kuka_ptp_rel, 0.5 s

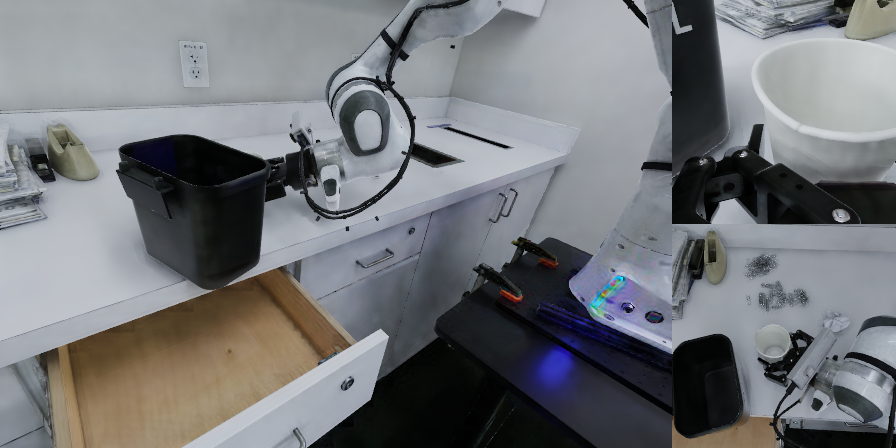R joints 26 36 11 -111 152 142 9, 579 484 47, 55 78 -30, 82 -57 -1, 88. Camera 17 759 334, 61 -62 -50, -66 -74 11

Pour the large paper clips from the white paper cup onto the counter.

PTP_REL {A1 -0.10, A2 0.03, A3 0.08, A4 0.02, A5 -0.55, A6 -0.04, A7 0.32}
